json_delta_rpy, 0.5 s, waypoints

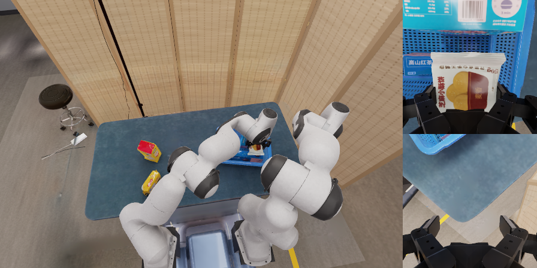R 356 -584 274, 0 0 -100, 75 -67 0, 85. L 438 -341 162, 0 1 -100, -16 -99 -1, 72. Camera -151 6 1261, 55 -2 -84, -8 -100 -2

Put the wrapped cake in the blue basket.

{"right": {"position": {"x": -0.2, "y": 0.1, "z": -0.1}, "grip": 0.99}, "left": {"position": {"x": 5.8, "y": -6.9, "z": -14.2}, "rotation": {"roll": -1.1, "pitch": -0.2, "yaw": 0.1}}}
